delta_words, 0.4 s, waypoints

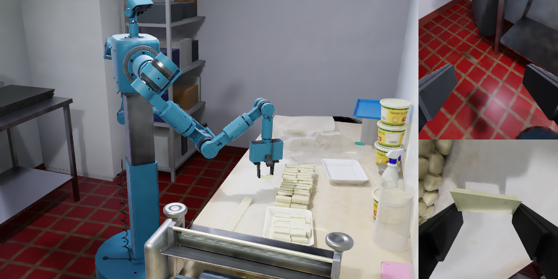R 248 814 1784, 1 100 1, -97 1 -23, 52. L -8 947 2659, 67 69 26, 34 1 -94, 72. Base. Head -46 49. Camera 876, 0 34 94, 100 0 0

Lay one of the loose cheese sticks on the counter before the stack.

R left 3 down 42 away 6 tipaway 0 close 2 L down 1 tipaway 0 E501500
